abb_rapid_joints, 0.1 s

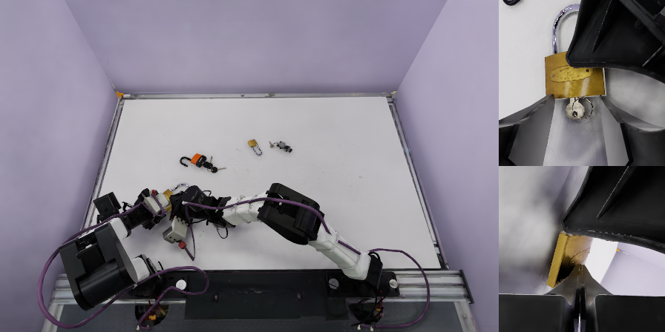R joints 66 141 91 20 -7 -96, 271 279 26, 22 84 -49, 11 48 87, 0. L joints 30 73 14 0 54 75, 249 314 27, 67 -54 -51, -74 -59 -34, 46. Camera -156 7 953, 51 1 -86, 0 -100 -2
T_ROB_R: MoveAbsJ [65.6,140.9,90.5,19.9,-7.4,-95.5], vmax, fine, tool0;
T_ROB_R: g_MoveTo 0.0;
T_ROB_L: MoveAbsJ [29.8,72.6,14.4,0.2,53.7,74.8], vmax, fine, tool0;
T_ROB_L: g_MoveTo 45.8;

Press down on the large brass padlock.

T_ROB_R: MoveAbsJ [65.7,140.9,90.7,16.6,-7.8,-95.6], vmax, fine, tool0;
T_ROB_L: MoveAbsJ [32.2,80.2,24.8,-17.2,56.0,76.7], vmax, fine, tool0;
